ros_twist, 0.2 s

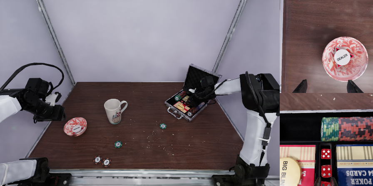R 468 -313 40, 45 40 -80, 67 -74 0, 16. L 238 409 151, 41 1 -91, 4 -100 0, 57. Camera -178 6 652, 77 1 -63, 1 -100 0

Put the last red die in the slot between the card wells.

right_twist: {linear: {x: 0.000, y: -0.002, z: 0.000}, angular: {x: 0.00, y: 0.00, z: 0.00}}
right_gripper: {position: 0.000}
left_twist: {linear: {x: 0.000, y: 0.000, z: 0.000}, angular: {x: 0.00, y: 0.00, z: 0.00}}
left_gripper: {position: 0.056}
